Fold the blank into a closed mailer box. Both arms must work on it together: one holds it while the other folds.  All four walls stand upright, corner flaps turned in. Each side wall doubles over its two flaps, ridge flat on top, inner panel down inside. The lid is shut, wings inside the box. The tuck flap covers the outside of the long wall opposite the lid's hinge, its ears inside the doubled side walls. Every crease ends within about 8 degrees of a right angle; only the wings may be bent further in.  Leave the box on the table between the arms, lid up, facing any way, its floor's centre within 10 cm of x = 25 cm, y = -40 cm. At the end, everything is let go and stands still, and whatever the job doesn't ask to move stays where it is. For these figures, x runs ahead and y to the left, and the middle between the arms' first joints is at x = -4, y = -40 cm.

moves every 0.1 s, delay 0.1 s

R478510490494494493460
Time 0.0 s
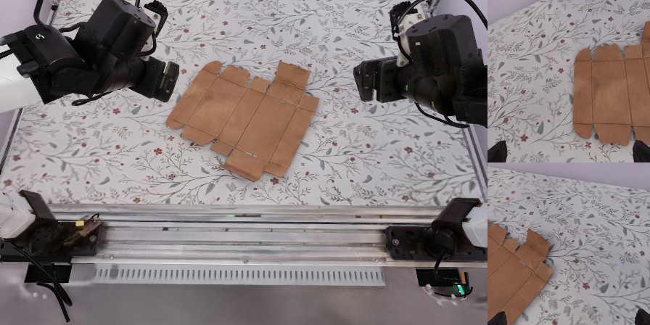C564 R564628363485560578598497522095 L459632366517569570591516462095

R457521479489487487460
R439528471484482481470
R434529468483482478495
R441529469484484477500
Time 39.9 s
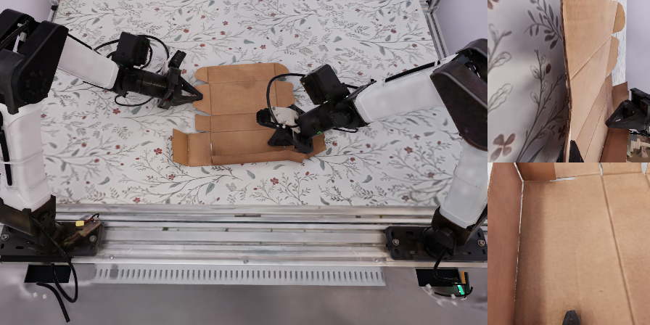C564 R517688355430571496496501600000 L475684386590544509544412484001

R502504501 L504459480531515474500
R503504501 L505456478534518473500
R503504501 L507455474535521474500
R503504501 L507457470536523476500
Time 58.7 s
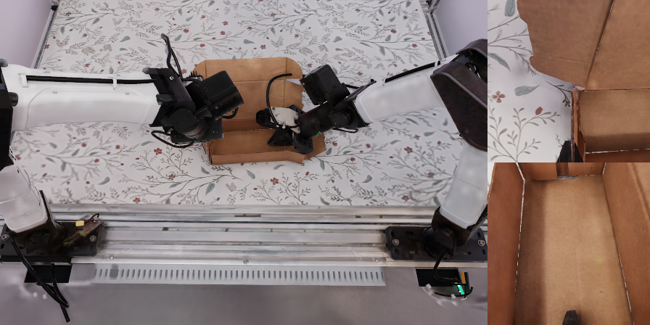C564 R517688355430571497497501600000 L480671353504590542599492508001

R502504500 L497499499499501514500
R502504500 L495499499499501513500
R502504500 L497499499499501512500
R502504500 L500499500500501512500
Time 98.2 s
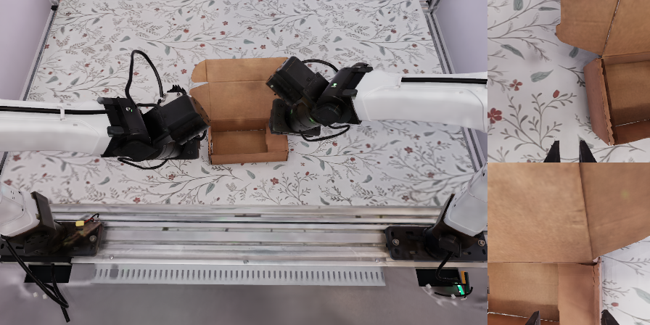C564 R522672357478589539598521506045 L470670346521583551598480492015

R519515496502499483500 L499491551519524472500
R513511499503499488500 L501489551520526472500
R509514498503499490500 L504484549521529471500
R508517497502498490500 L505481548523530471500
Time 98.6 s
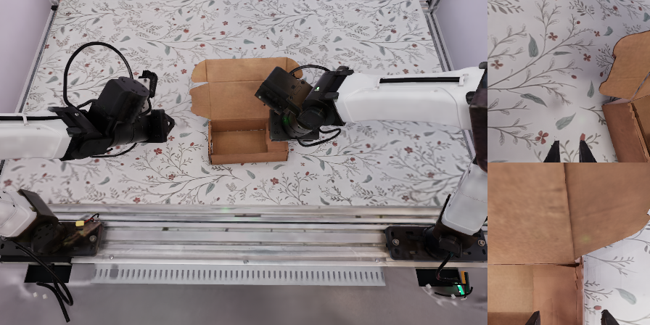C564 R525677357490591539599509506045 L459672361544569558590461478015

R507517497502498491500 L512482531519526478500
R505517497502498492500 L518480512516522484500
R505513497503498493500 L523477498513517489500
R504508497503498493500 L519481496509513493500
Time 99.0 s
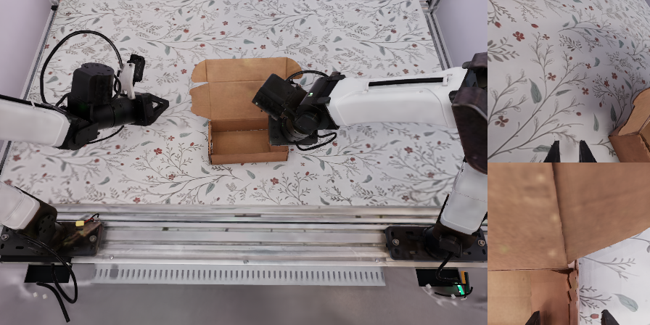C564 R526681357493592539600505506045 L457672372563552558578451461015

R504503497503498494500 L512490495505509496500
R504501498503498494500 L509495495503507497500
R504501498503498495500 L507496497502505498500
R504501498502498495500 L504499498501503499500
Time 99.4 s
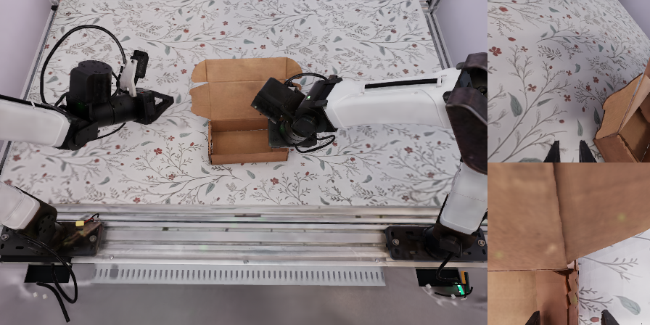C564 R526682357494592539600504506045 L460668372569546556572450452015

R504501498502498495500 L502502498
R504502498501499496500 L500504499
R504501499500500497500 L499504499
R504501499 L499504499
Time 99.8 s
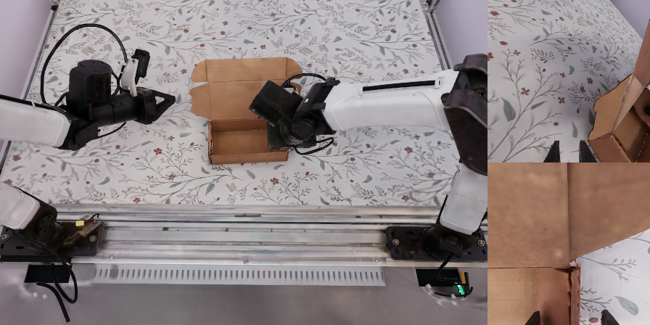C564 R526682357496591542600501508045 L461667372571545555571450450015

R503500499 L499503500
L499502499
L499502500
hold
